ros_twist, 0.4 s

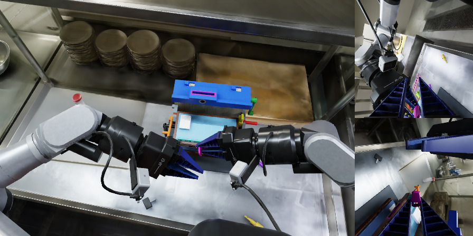R 367 44 244, -7 88 -47, 31 47 82, 17. L 282 43 286, -19 -93 -31, -34 36 -87, 24. Camera 95 54 851, 50 10 -86, 19 -98 0

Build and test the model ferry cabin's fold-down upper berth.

right_twist: {linear: {x: 0.000, y: 0.000, z: 0.000}, angular: {x: 0.00, y: 0.00, z: 0.00}}
right_gripper: {position: 0.000}
left_twist: {linear: {x: 0.019, y: 0.054, z: 0.041}, angular: {x: 0.63, y: -0.17, z: 0.31}}
left_gripper: {position: 0.025}
